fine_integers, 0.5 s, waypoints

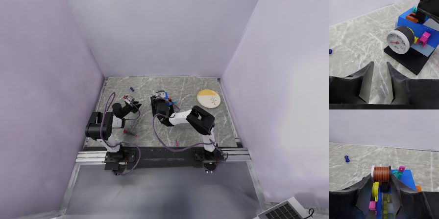R 396 47 185, 99 13 7, 13 -99 0, 34. L 373 195 117, 77 -64 -8, -64 -77 0, 27. Camera -196 22 937, 53 -3 -85, -2 -100 2
39624,4715,18460,-20738,-1384,-22222,3412,37298,19502,11699,18967,-6857,17540,2725

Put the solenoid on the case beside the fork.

40706,4884,18438,-20375,-1450,-22528,0,37289,19497,11683,18976,-6857,17520,2774
